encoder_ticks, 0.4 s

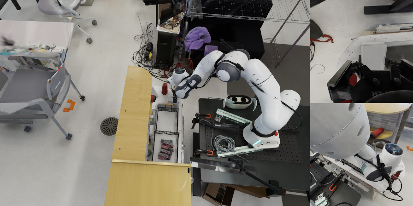R joints -36 58 4 -101 -5 159 -29, 524 -312 33, 1 5 -100, 1 100 5, 62. Camera 572 594 1469, 6 -51 -86, -99 -12 0
1634,2713,2097,900,1989,3853,1723,62

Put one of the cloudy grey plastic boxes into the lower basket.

1654,2502,2115,761,2002,3776,1750,22
